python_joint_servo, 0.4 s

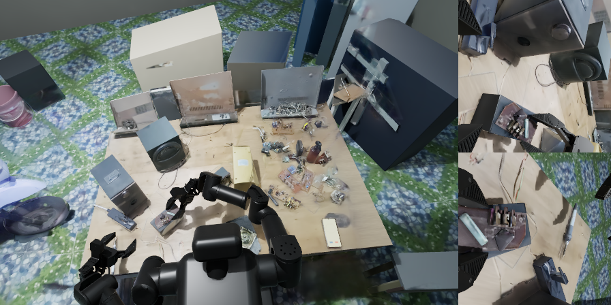R joints -62 -1 79 -61 -22 15 62, 383 254 96, -34 64 -69, 87 48 2, 63. L joints 35 8 62 -134 7 37 -75, 266 447 167, 76 -31 -56, -38 -93 0, 108. Camera -136 -41 1393, 56 -4 -83, -10 -100 -2
right.servo_j([-1.088, -0.010, 1.375, -1.059, -0.386, 0.256, 1.083])
right.gripper.move(0.063)
left.servo_j([0.611, 0.145, 1.084, -2.347, 0.117, 0.645, -1.302])
left.gripper.move(0.108)

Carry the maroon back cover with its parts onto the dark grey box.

right.servo_j([-1.118, -0.012, 1.426, -1.050, -0.444, 0.236, 1.054])
right.gripper.move(0.052)
